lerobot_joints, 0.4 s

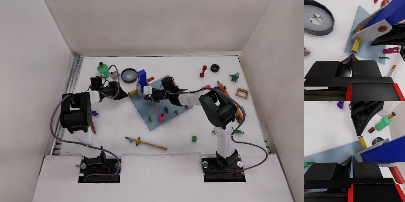R joints 36 119 69 18 -42 -47, 364 85 61, 10 92 -39, 93 6 37, 2. L joints 4 107 54 7 53 10, 399 201 53, 46 -77 -44, -62 -63 46, 2. Camera -169 41 950, 50 1 -87, -1 -100 -1
{"right_j1.pos": 36.4, "right_j2.pos": 119.5, "right_j3.pos": 69.4, "right_j4.pos": 18.0, "right_j5.pos": -42.2, "right_j6.pos": -47.4, "right_grip.pos": 2, "left_j1.pos": 4.1, "left_j2.pos": 107.0, "left_j3.pos": 53.6, "left_j4.pos": 6.6, "left_j5.pos": 53.4, "left_j6.pos": 10.0, "left_grip.pos": 2}

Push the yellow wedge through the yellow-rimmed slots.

{"right_j1.pos": 36.4, "right_j2.pos": 119.5, "right_j3.pos": 69.4, "right_j4.pos": 18.0, "right_j5.pos": -42.2, "right_j6.pos": -47.4, "right_grip.pos": 2, "left_j1.pos": 4.1, "left_j2.pos": 107.0, "left_j3.pos": 53.6, "left_j4.pos": 7.6, "left_j5.pos": 54.0, "left_j6.pos": 9.8, "left_grip.pos": 3}
